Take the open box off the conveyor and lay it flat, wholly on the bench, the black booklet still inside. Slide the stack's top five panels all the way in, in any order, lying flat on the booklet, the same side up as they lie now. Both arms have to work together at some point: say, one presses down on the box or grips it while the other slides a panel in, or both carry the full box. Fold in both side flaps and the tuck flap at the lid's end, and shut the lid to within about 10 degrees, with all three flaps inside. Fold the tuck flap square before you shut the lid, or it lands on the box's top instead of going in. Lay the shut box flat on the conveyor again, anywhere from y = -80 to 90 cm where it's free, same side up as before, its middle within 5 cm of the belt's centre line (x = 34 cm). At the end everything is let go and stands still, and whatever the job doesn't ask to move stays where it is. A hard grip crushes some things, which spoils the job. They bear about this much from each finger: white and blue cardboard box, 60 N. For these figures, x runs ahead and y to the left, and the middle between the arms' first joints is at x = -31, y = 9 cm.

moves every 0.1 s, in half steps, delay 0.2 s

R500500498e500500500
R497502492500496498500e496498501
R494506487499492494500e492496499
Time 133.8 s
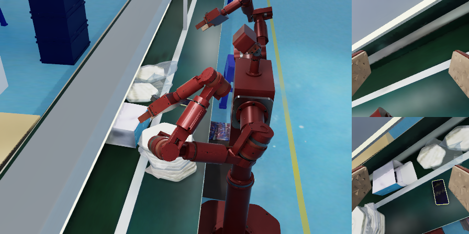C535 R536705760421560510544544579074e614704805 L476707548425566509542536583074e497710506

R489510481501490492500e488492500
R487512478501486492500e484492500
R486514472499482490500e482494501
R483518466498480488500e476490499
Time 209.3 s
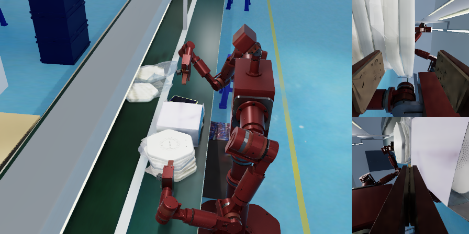C535 R515771726486535407505594535000e567796766 L499793580510500600500400500047e561810514

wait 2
R495498497e496498501
R490494487498498498500e490496497
R480490474498496498500e483492496
R470488460498494498500e477490493
R464484446497492496500e470486490
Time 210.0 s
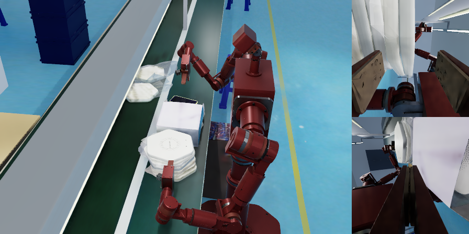C535 R514770724487534407505594534000e565795766 L499793580510500600500400500047e561810514

R463482435497492494500e466484489
R461482425497492496500e464482487
R460484415499490496500e460478485
R463486408503490495500e456472486
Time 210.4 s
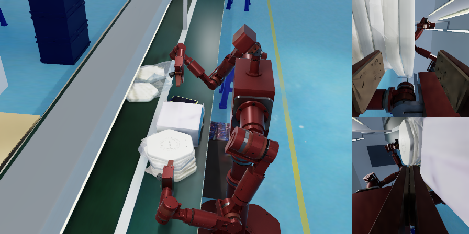C535 R506767712493533406506594532000e559792764 L499793580510500600500400500047e561810514

R466488402506490497500e456468488
R472496399508490497500e456464488
R479504396512490496500e456462488
R486510397516492498500e456458488
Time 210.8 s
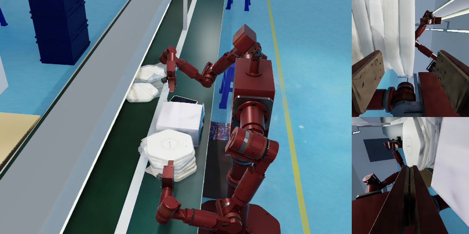C535 R498765691501535406506593535000e550786761 L499793580510500600500400500047e561810514

R490518402518492501500e458456490
R494526412519494503500e462456491
R497534422519494503500e467456495
R498540432521494505500e469454494
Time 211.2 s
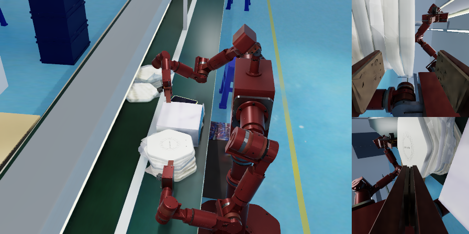C535 R495768669507546411505589546000e541777758 L499793580510500600500400500047e561810514

R500544443521498507500e473458496
R500544456519498507500e477460497
R500542468517498508500e480462499
R499538478515498508500e484468498
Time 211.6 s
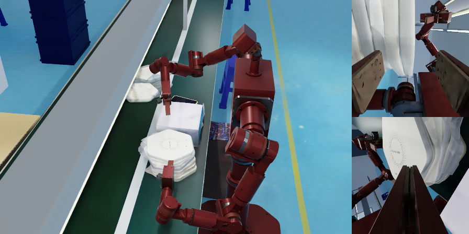C535 R495777656508559420500581559000e535768757 L499793580510500600500400500047e561810514

R498532486513498506500e488474498
R499524490509500505500e490480499
R499512494505500503500e496488501
R500504498e498496498
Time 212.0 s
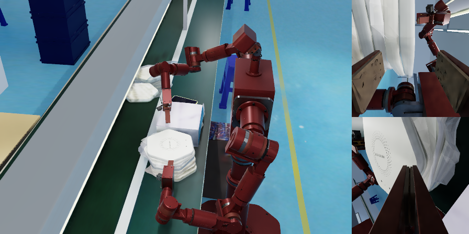C535 R494785651506567426496574567000e531762757 L499793580510500600500400500047e561810514

hold
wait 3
R500512500 L501500504
R500524500 L501500508
R500528500 L499500510
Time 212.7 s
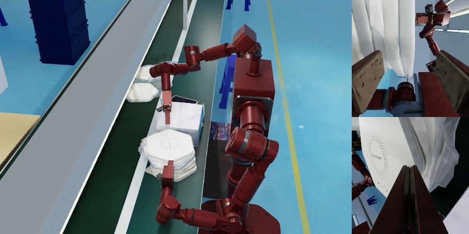C535 R494786650505568427495573568000e531761757 L499793581510500600500400500047e561810514

R500528502 L500500512
R500528500 L499500510
R500516488 L499500506
R503504475
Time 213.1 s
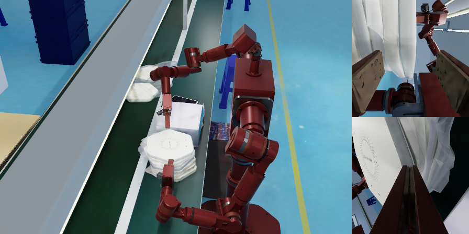C535 R494791650505568427495573568000e532763757 L499793583510500600500400500047e561810515

R502498471
R502498473
R503502477
R503502477
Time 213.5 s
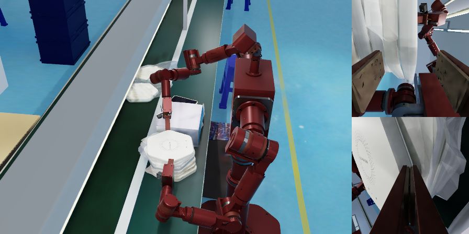C535 R494793646505568427495573568000e531764754 L499793583510500600500400500047e561810516

R502500473
R502500471
R502500471
R503500477
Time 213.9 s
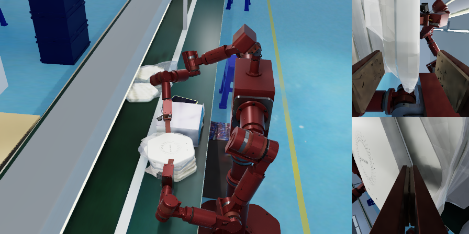C535 R495793640505568427495573568000e530764750 L499793583510500600500400500047e561810516

R503500490 L502500500500502500460
L502500500500502500460
L500500500500500500479
L500500500500500500481
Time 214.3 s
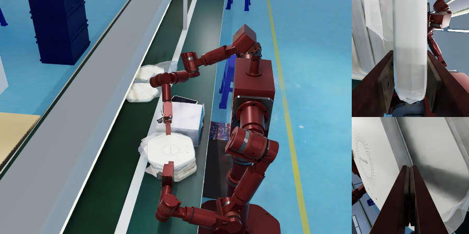C535 R495793637505568427495573568000e529764747 L499793583510500599500400500020e561810516

L500500500500502500481
L500500500500500500481
R499492508 L500490500
R498484516 L500482500
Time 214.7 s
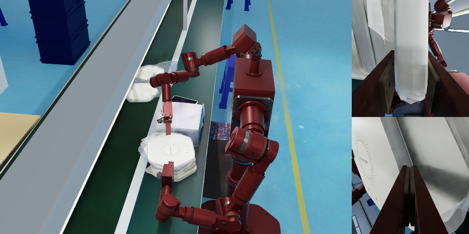C535 R495793637505568427495573568000e529764747 L499793583510500599500400500020e560810516

R497480519 L500482500
R499480518 L500480500
R499482518 L500482500
R501478510490504501500 L500482500500502500490
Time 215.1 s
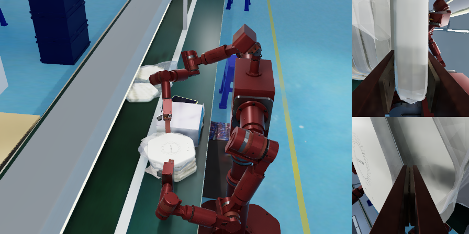C535 R495791640505569427495573568000e529763749 L499790584510500599499400500020e560810516

R504474501478506501500 L500478500
R504476499478506501500 L500482500500502500490
R504478499480508501500 L500482500500504500490
R506474499476508501500 L500478500
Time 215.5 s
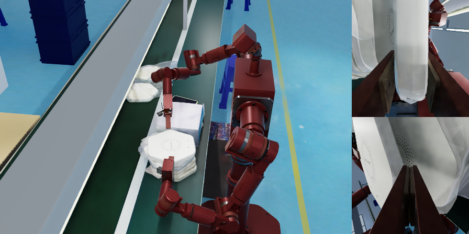C535 R495785641502561421497579561000e532765754 L499786584511500599499400500020e558809515

R504478501480506501500 L498480500
R504480501478506501500 L498480500500504500490
R506474499472508502500 L500474500
R504484499482506499500 L500482500
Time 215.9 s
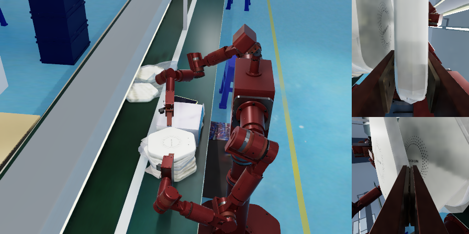C535 R496780641497548412498588548000e538772758 L499782584513500599499400500020e555809514

R504484499480506501540 L500482500500502502490
R506476499472510502540 L500476500500504500490
R504488501482508499524 L500482498
R506490499480506501506 L500482498500502500490
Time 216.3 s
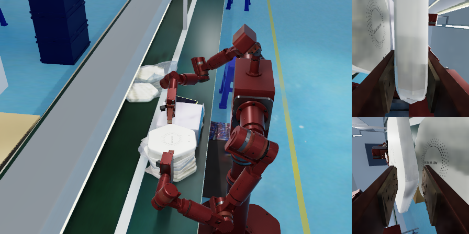C535 R497775641492530405499595531031e545780760 L499777584516500599499400500020e552808514

R506480499472508502500 L500476500500504500490
R504488499482506499500 L500482500
R504490499482506501500 L500482500
R506482499472508502500 L500476500500504500490
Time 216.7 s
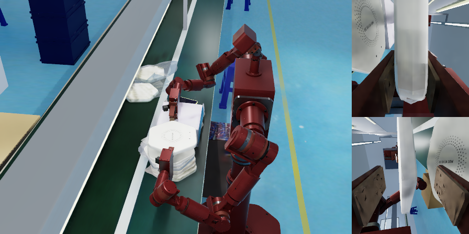C535 R499772641487515402501599515045e555789759 L500773584518500598499400500020e549806513

R506488499480506499500 L498482500
R502498488494502499500 L498494512
R499500478 L499500524
R499500476 L500500526
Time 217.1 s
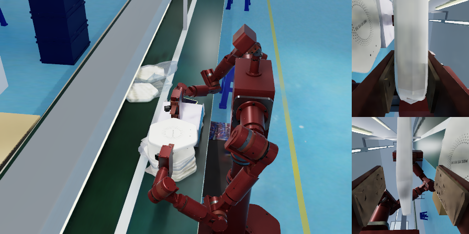C535 R500770640482501402500600501045e562795756 L500769584520500598500400500020e546805513

R499500476 L502500526
R499498482 L501500518
R499498494500500500460 L499500506
R500500500500500500460
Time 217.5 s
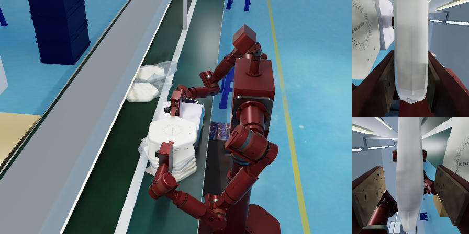C535 R500769635482500402499600500045e560796753 L499769589520501598500400501020e546806515

R500500500500500500480
R500500500500500500481
R500500500500500500481
L500500500500500500528
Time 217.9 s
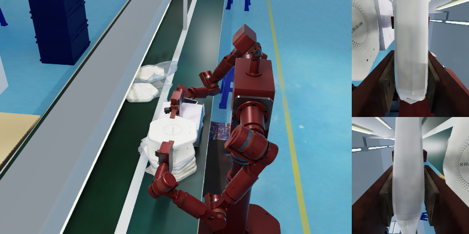C535 R500769635482500402499600500020e560796752 L500769590520500598500400500020e546806516

L500500500500500500528
L500500500500500500513
hold
hold
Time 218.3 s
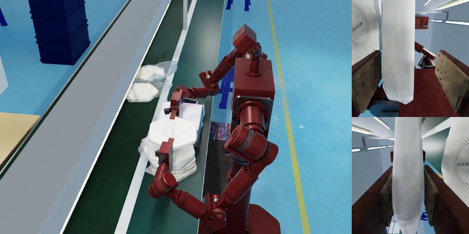C535 R499770635482501402500600501020e560796752 L500769590520500598500400500047e546806516

hold
R501500510 L501500494
R502498518 L500500488
R502500518 L498500486
R502500516 L500500488
R502500516 L501500490
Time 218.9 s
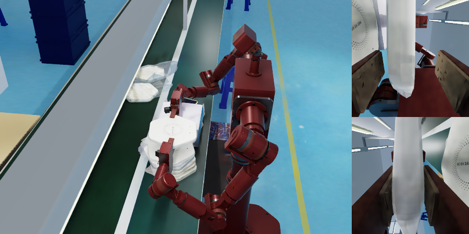C535 R500770637482501402500600501020e561795754 L500768589520500598500400500047e546806515

R502498514 L499500490
R502500512 L499500492
R501500508 L501500494
R499496504
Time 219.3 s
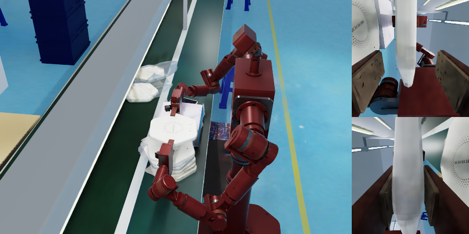C535 R500769640482501402500600501020e562795756 L500769586520500598499400500047e546806514

R501492504
R500492502
R500494502
R500494502
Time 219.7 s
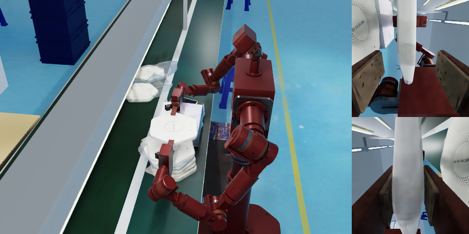C535 R500769641482501402500600501020e562795757 L500768586520500598499400500047e546805514

R498494502
R498494502
R500496502
R500496502
